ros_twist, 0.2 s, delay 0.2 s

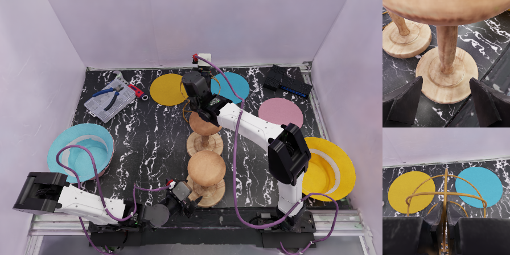R 465 -3 243, 96 -5 -26, -6 -100 -1, 4. L 88 29 111, 67 -71 -20, -73 -68 -1, 71. Camera -156 16 958, 50 2 -86, 0 -100 -2

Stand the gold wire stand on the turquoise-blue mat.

right_twist: {linear: {x: -0.002, y: -0.006, z: 0.114}, angular: {x: -0.02, y: 0.02, z: 0.00}}
right_gripper: {position: 0.000}
left_twist: {linear: {x: 0.000, y: 0.000, z: 0.000}, angular: {x: 0.00, y: 0.00, z: 0.00}}
left_gripper: {position: 0.070}
